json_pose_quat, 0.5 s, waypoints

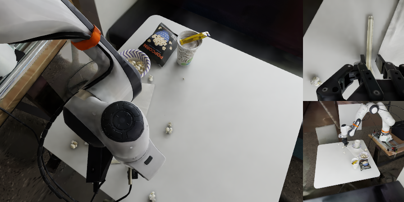R 619 -117 17, -3 0 -100, -45 90 2, 28. Camera 712 -207 653, -17 42 -89, 92 38 1
{"arm": {"position": [0.619, -0.117, 0.017], "rotation": [0.012, 0.229, -0.973, -0.005], "gripper": 0.028}}

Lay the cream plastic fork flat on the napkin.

{"arm": {"position": [0.619, -0.117, 0.014], "rotation": [0.011, 0.229, -0.973, -0.005], "gripper": 0.025}}
